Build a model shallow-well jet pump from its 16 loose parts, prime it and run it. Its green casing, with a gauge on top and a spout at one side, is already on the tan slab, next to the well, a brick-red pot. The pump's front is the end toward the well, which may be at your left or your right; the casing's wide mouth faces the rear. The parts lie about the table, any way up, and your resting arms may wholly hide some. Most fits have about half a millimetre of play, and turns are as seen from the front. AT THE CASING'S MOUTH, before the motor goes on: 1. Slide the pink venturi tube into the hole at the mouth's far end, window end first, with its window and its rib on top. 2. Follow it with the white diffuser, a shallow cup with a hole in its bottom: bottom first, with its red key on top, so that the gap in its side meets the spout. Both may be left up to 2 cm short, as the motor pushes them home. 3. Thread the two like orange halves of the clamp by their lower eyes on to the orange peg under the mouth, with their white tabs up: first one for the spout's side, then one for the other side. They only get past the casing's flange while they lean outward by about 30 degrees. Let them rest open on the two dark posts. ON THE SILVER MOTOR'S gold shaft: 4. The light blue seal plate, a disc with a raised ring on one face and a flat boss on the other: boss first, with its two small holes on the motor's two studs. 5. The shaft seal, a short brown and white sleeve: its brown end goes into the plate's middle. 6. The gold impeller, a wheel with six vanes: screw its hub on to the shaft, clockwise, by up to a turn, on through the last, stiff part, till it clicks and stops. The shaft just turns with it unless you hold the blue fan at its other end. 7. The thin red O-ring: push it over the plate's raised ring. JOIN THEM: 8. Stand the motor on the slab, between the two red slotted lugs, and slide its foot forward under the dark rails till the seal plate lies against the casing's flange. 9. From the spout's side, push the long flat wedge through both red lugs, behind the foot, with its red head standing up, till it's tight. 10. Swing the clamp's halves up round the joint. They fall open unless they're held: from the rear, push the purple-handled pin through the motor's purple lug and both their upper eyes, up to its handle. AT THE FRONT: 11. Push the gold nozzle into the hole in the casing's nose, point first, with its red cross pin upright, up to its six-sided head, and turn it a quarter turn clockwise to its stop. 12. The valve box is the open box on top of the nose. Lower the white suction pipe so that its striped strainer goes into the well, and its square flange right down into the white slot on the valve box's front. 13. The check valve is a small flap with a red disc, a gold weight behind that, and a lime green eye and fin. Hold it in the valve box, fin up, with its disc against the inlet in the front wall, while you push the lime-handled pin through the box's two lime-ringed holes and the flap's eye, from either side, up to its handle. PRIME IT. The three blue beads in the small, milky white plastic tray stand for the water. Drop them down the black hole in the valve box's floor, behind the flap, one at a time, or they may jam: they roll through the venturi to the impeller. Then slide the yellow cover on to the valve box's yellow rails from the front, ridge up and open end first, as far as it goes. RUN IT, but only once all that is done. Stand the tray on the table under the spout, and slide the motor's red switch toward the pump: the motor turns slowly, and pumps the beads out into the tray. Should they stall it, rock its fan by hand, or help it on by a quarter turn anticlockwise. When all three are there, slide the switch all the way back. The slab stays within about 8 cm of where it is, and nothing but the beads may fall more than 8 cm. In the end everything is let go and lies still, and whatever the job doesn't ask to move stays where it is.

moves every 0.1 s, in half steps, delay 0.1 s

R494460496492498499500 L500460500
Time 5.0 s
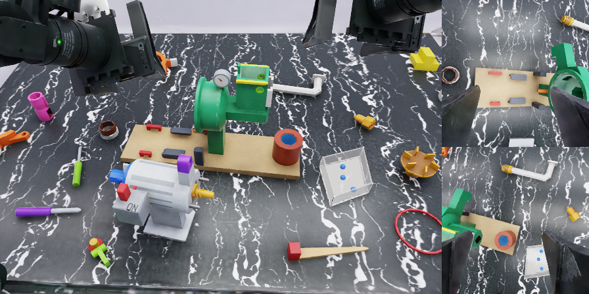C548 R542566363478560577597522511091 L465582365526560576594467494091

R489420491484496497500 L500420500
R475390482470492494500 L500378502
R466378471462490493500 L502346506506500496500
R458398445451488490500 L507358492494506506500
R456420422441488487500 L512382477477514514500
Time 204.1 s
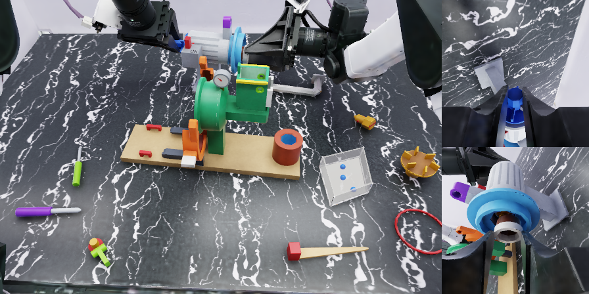C548 R511595404402502522512588546035 L472597412510587548516451586019

R490488503
R490492501
R494494500 L502500504
R496496500 L504500504
R498496500 L506500502
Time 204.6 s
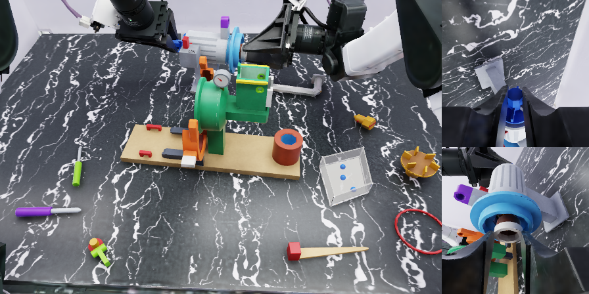C548 R510594404402502522512587547035 L471597412510587548516451586019

R496498500 L506500504
R498496500 L506500502
R498496500 L506500502
R498496500 L506500502
L506500502
L504500504
L504500504
L504500502
L504500502
R496496500 L504500502
R494496498 L504500502
R494496498 L504500502
R494494496 L504500502
R494494494 L504500502
R494492494 L504500502
R495492492 L504500502
R495492490 L504500502
R493492491 L504500502
R491494493 L504500502
R491492493 L504500502
R491492493 L504500502
R491492493 L504500502
R491492493 L504500502
R491494493 L504500502
R493494491 L504500500
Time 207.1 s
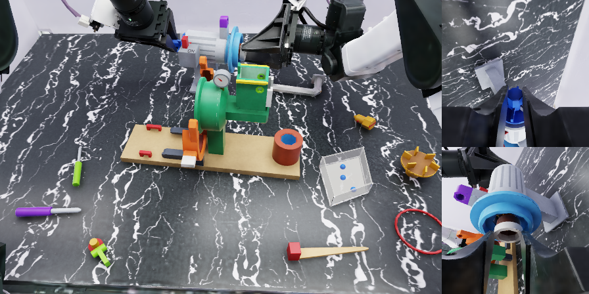C548 R510594405403502523512588547035 L471597412509587548516451586019

R493494491 L506500500
R493494491 L506500500
R493494491 L506500500
R495494492 L506500500
R495494492 L506500500
R495494492 L506500500
R495494492 L506500498
R495494492 L506500498
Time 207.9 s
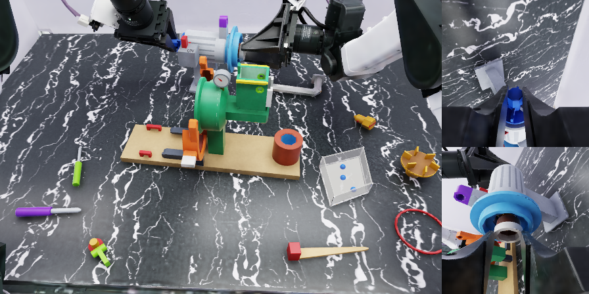C548 R509594405403502523513588546035 L470597412508587549516451586019

R497494492 L506500498
R495494492 L506500498
R497494492 L506500498
R504496494502494500490 L506500498
R512496497502492500490 L506500498
R516498497504492500490 L506500500
R520496500504492500490 L506500500
R524496498504494500490 L506500498
R530496496504494500490 L506500498
R534496497504494500490 L506500498
R536496497504494500490 L504500500
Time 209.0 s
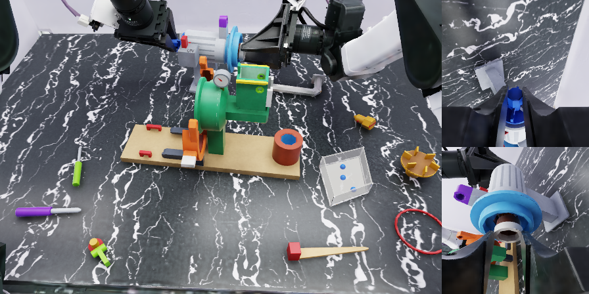C548 R509594405403502523513588546035 L470597412508587548516451586019

R536496497504494500490 L504500500
R534496497504494500490 L504500500
R534496497
R534496497
R532496499
R528498502
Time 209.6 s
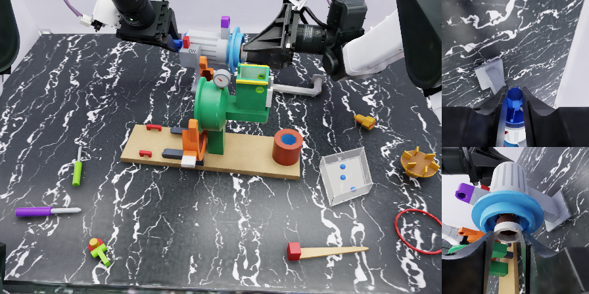C548 R511594404402502520511587548035 L472597412510587548517451585019

R520500504 L488500503
R514502505 L475500506500494504490
R508502507 L465500507500490506490
R508502507 L465500509500490506490
R508502507 L467500507500492506490
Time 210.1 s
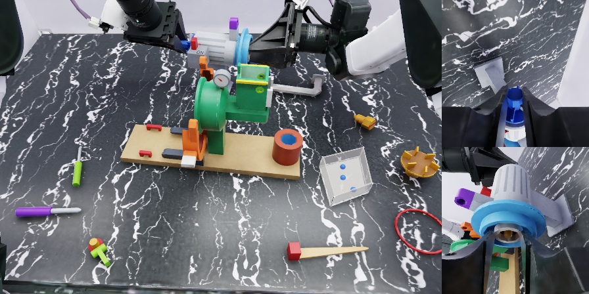C548 R512593403402501518510587548035 L476597411514587547518451585019

R508502507 L471500506500492506490
R506502506 L471500506502492506490
R504502504 L475498506502494506490
R500502504 L480498504502496506490
L484498503502496506490
L488498501502498506490
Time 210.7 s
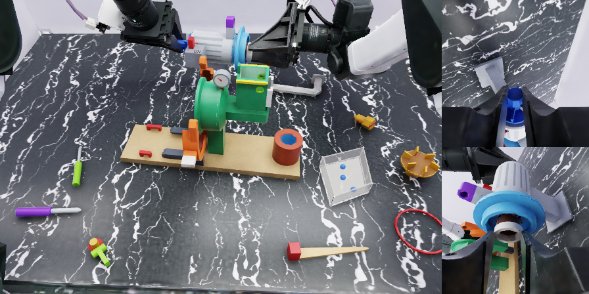C548 R513593403402501519510587548035 L474597412513587548516451586019

L492498499502500506490
L494498498502500506490
L494498498
L494498498
L494500498
L496500498
L498500496
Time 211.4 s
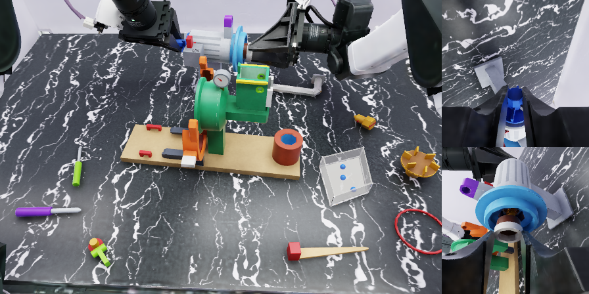C548 R513593403402501519510587548035 L473597413512587548515450585019

L498500494
L500500494
L500500494
L500500494
L500500494
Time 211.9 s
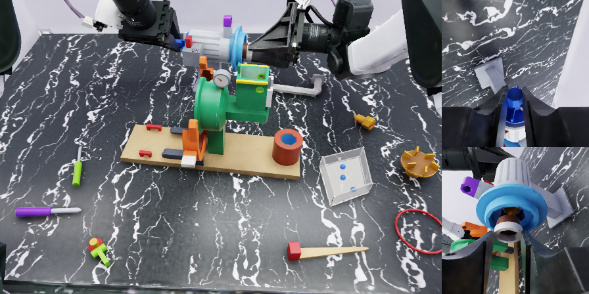C548 R513593403402501519510587548035 L473597413511587549516450585019

L500500494
L500500494
R498502506 L502500494
R497502512 L502500494
R497500514 L502500494
R497500512 L502502494
R497506510 L502500496
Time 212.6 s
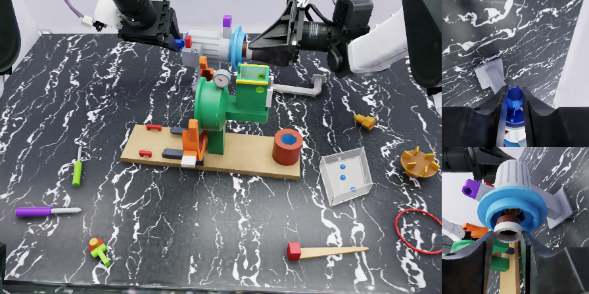C548 R513592404402501519510587549035 L472597412510587549516450585019

R500512506 L502502496
R500512506 L504502496
R500512506 L504502496
R500512506 L504500496
R500514504 L504500498
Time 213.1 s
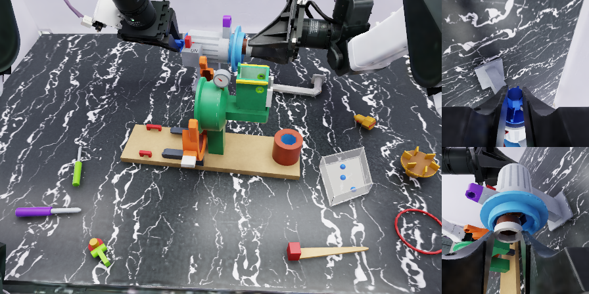C548 R513591405402501519510587549035 L472597412510587549516450585019

R500514502 L504500498
R500514500 L504502498
R500510500
R500506500 L502500498
L502500498
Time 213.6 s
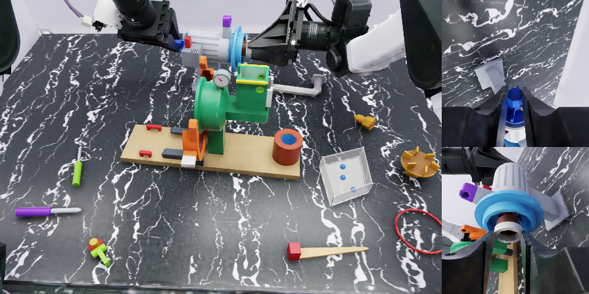C548 R513593405402501519510587548035 L472597412510587549516450585019

hold
L504502498
R496500496 L504502498
R491500491
R489502491
R491502491
R491502489
R493502489
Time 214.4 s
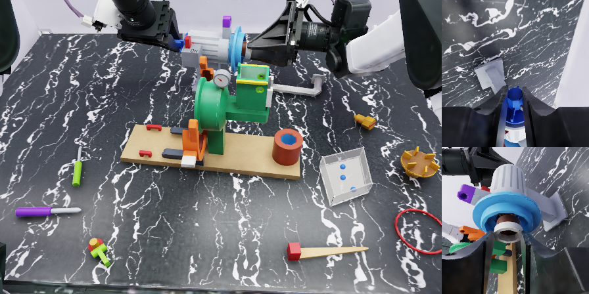C548 R512593405402501520511587548035 L472597412510587549517450585019

R493502489
R493502489
R495502490
R495502490
R497500492
R498496494
R500492498
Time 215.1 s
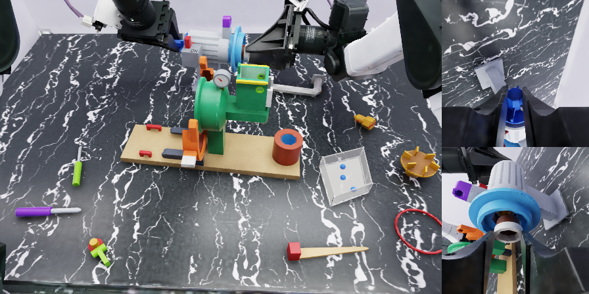C548 R511595404402502519511587547035 L472597412510587549517450585019

R500490500
R500488500
R500488500
R502486502
R502482502
R502482502
R502482502
R502482502
R502482502
R502482502
R502484502
R502488502
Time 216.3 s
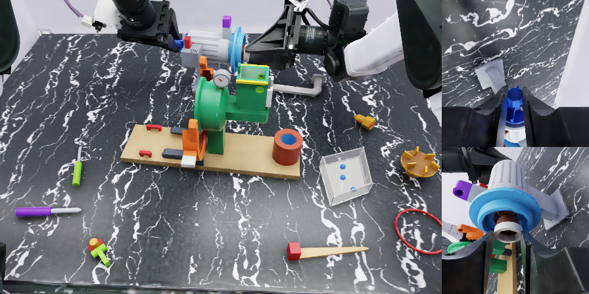C548 R511594404402501519511587548035 L472597412510587548517451585019

R502494502
hold
hold
hold
hold
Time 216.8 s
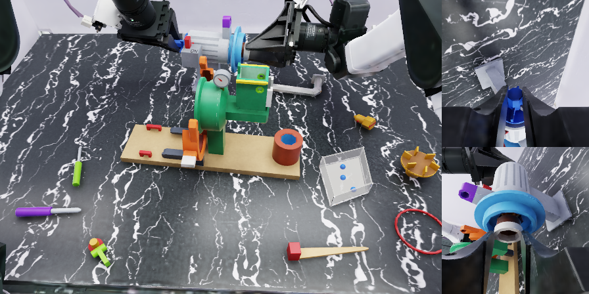C548 R511593404402501519511587548035 L472597412510587548517451585019

hold
R496500502
R492500501
R488502503
R488506503
R488508501
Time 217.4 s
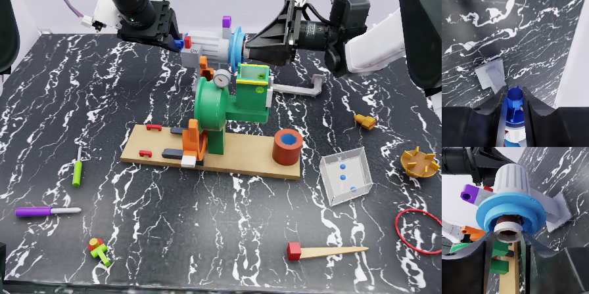C548 R511592405402501519511587549035 L472597412510587548517451585019

R488510501
R490512499
R490514501
R490514501
R490512501
R492512499
R492512499
R492512501
R492512499
R494512500
R496512500
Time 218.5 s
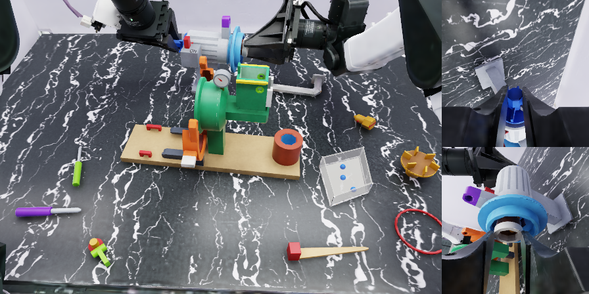C548 R510592405402501520511587549035 L471597412510587548516451586019

R496512500
R498512500
R498512500
R498510498
R498510498
R498508498
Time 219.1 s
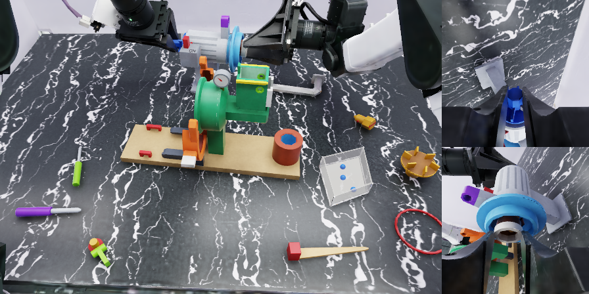C548 R510592405402501520511587549035 L471597412510587548516451586019

R498504498
hold
hold
R512498499
R516498499
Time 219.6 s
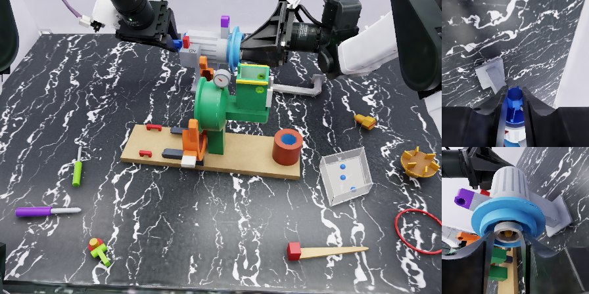C548 R508593405402501521511587548035 L471597412510587548516451586019

R516498499
R510498499
R500498496
R496500498
R494500500498496500490
R492500499
R492500503
R492500503
R492500503
R494500502
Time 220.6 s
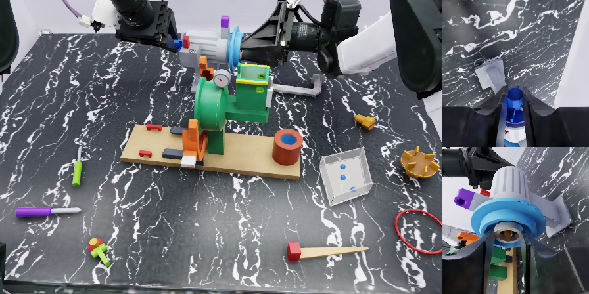C548 R508593405402501520511587549035 L471597412510587548516451586019

R494500502
R494500502
R494500502
R496500502
hold
hold
